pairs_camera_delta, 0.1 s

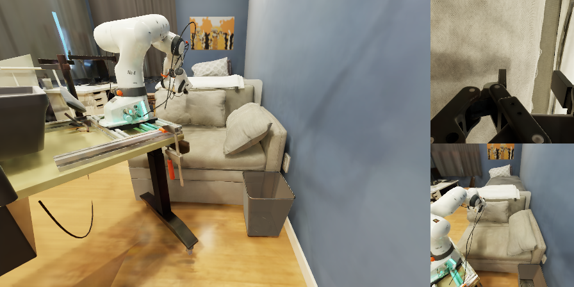R -264 -504 1618, 2 10 99, 1 -99 10, 53. Camera 991, 0 -92 -40

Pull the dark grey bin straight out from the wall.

position x=+14 y=+10 z=-50 rotation rx=-6.9 ry=+3.1 rz=+2.9 grip=-1
